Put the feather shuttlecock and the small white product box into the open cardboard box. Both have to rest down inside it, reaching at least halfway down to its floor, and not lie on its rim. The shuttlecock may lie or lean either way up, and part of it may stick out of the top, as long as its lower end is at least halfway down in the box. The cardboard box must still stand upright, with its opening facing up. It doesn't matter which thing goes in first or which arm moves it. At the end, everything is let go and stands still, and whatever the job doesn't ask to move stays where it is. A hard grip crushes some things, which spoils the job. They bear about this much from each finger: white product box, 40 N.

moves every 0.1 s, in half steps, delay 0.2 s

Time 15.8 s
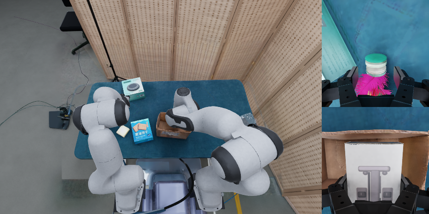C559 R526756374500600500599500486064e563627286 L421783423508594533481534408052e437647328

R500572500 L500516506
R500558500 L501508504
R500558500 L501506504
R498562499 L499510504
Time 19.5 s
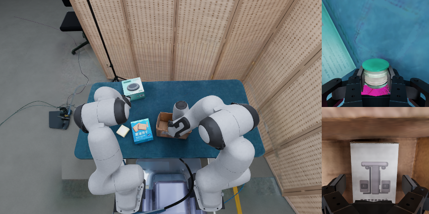C559 R526782373500600500599500486080e559633306 L421782424507594534481534408030e438646327

R501394496 L566438465490496499490
R511416497498500499505 L573466463490496499490
R522434497498500499505 L562472472494498500490
R529450495 L551478473494498500490
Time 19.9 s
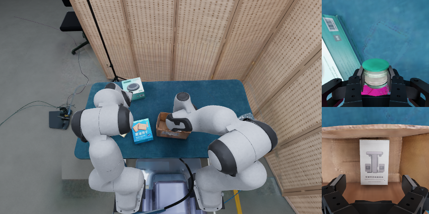C559 R526762373500600500599500486081e562628288 L431768419507595529483530406030e444637315

R546462494 L554482472494498500490
R562472491 L560482472494498500490
R573482489 L559484473
R544490494 L531492483
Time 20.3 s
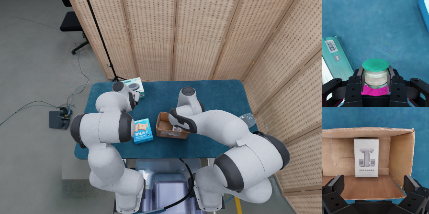C559 R535751372500600500599500486085e565627276 L446763413507597525485525404030e447633307

R540488494 L534492482496498501490
R553490492 L543490478494498500490
R577484490 L566482472494500500490
R549488493 L539488484
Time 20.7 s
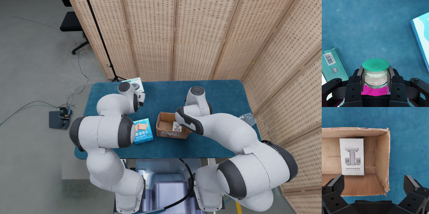C559 R544749370500600500599500486085e567627270 L453761409507597522486523404030e448632303

R542490495 L529492482496498499490
R553490492 L540490480496498499490
R579484490 L566484472494498500490
R549490493 L542488482
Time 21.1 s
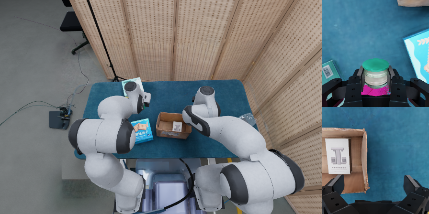C559 R555746369500600500599500486085e569628265 L463759404508598520486521403030e448631299

R542492495 L532492485
R553490492 L542490480496498499490
R577484490 L567484470
R549490493 L542488482
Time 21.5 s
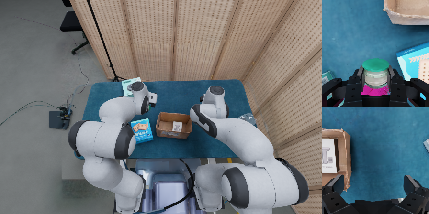C559 R568744368500600500599500486085e570629260 L475756399508598517488518402030e449630296

R540492494 L530490485496498501490
R555490493 L543490478494498500490
R579484490 L568482472494500500490
R562486491 L568482472496498501490
